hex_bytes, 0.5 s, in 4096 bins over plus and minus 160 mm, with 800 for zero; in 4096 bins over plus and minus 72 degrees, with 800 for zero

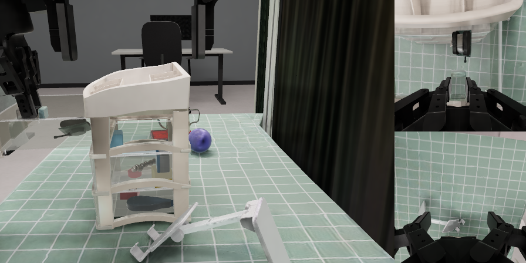R -45 15 255, 0 100 0, -99 0 -16, 85. L -265 116 532, 15 99 3, 11 1 -99, 22. Camera 308, 0 29 96, 100 0 0

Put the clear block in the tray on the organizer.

800800800800800800009BEF5914918C57D3642FFB
